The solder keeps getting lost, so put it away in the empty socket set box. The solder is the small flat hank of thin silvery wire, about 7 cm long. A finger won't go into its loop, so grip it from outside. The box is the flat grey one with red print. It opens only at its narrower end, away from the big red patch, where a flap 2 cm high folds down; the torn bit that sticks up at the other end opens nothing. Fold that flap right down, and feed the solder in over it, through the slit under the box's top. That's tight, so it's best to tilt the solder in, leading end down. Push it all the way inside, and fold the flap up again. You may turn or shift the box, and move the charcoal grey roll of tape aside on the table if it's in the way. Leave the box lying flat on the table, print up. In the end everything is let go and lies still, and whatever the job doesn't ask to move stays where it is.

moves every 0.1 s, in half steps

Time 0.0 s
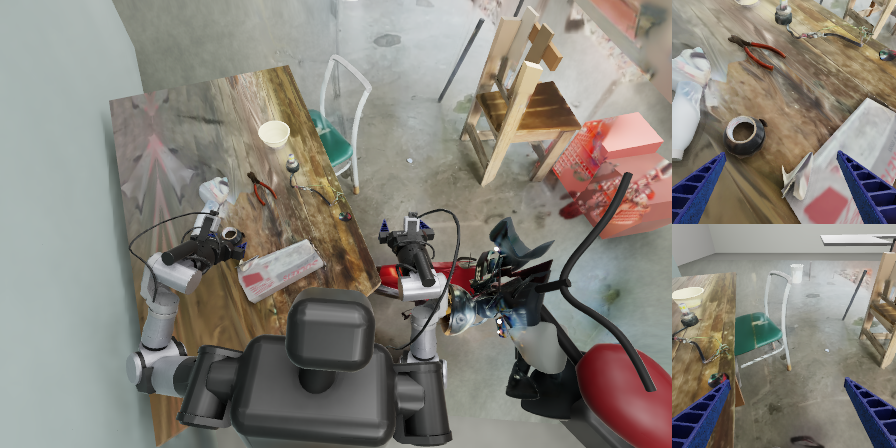C558 R557745414492525596600500508104e566768300 L421751398526562574595499468103e388749303

L520508503496492499500
L537516507490484499500
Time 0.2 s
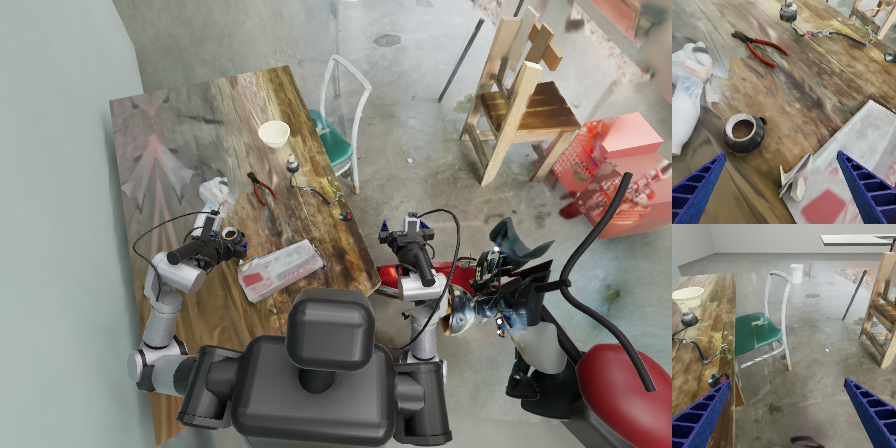C558 R557745414492525596600500508104e566768300 L423753398522564573596497473103e388749305

L560520508488482498487
L567524509486480498487e508474562
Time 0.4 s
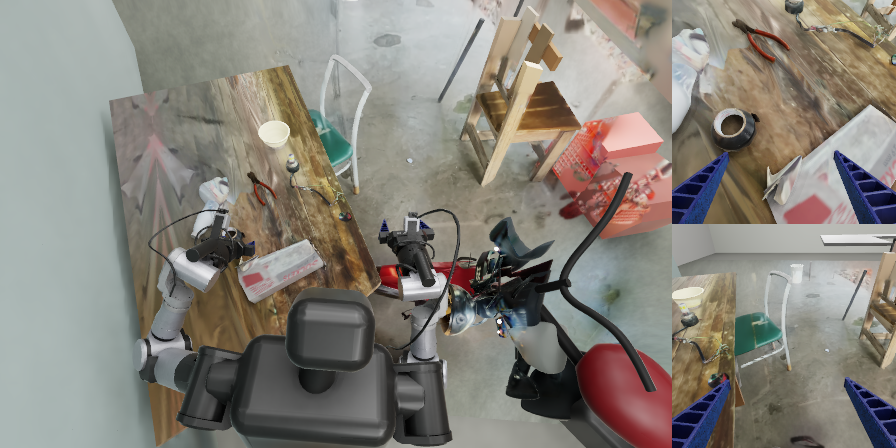C558 R557745414492525596600500508104e566768300 L429755399517567572598494482095e390748310

L556518505490488499493e498468546
L548518506490486503486
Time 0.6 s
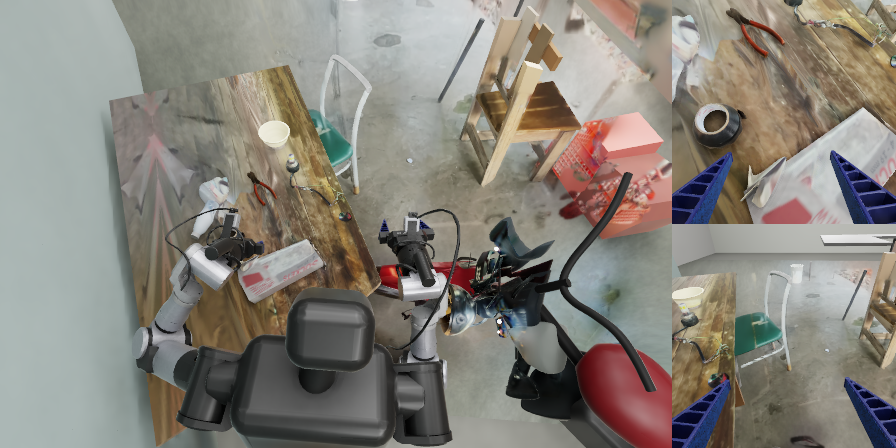C558 R557745414492525596600500508104e566768300 L434757400513570570599494488088e391745316

L557522509486478500487
L556518507490486499493e525472560
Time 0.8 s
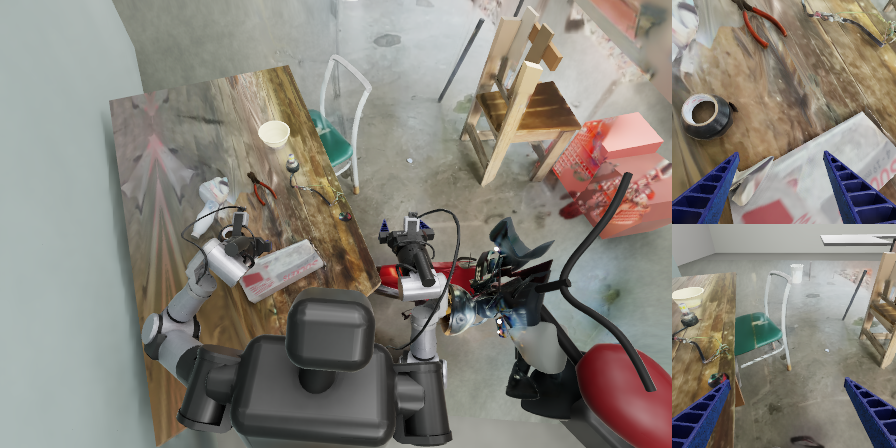C558 R557745414492525596600500508104e566768300 L440760400509573567600492496079e395744323

L554518507488484498486e523466557
L555524509486478500487
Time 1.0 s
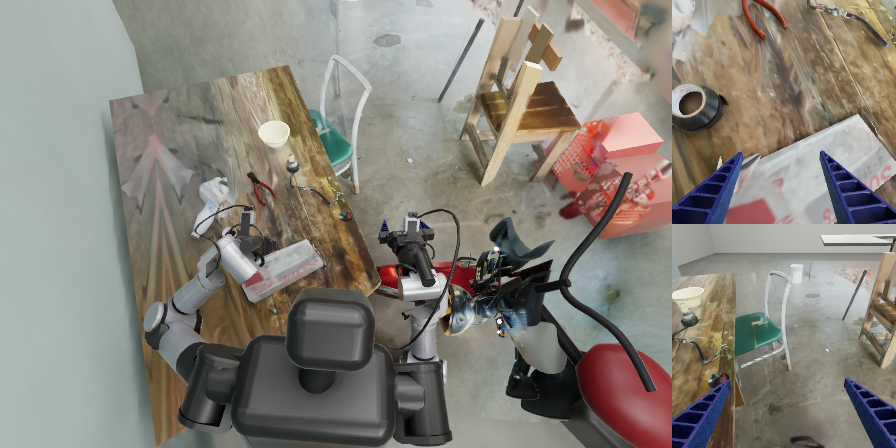C558 R557745414492525596600500508104e566768300 L445762401504577564600492504069e397741328

L551516509490486501493
L552518507488484500486e544476550
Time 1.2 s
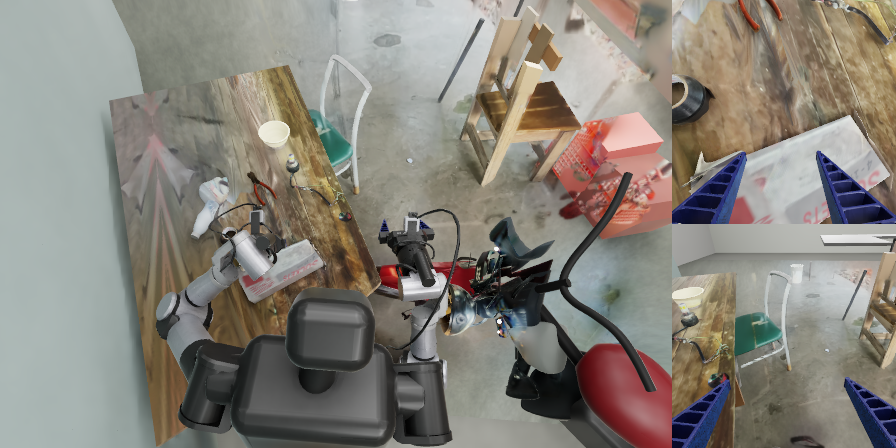C558 R557745414492525596600500508104e566768300 L450764402500579561599492510062e403739334

L557524511486476498487e545454560
L549520508488484500493
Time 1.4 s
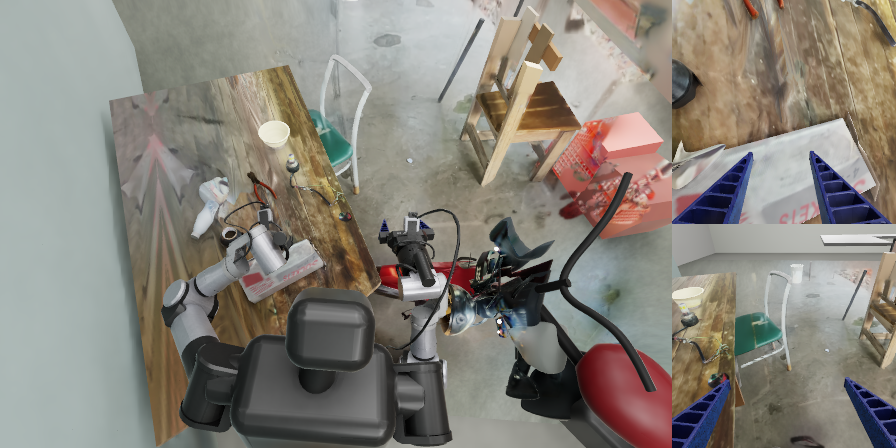C558 R557745414492525596600500508104e566768300 L456766403496582557598492519053e408735340

L547518508488484500486
L560522508486478498486
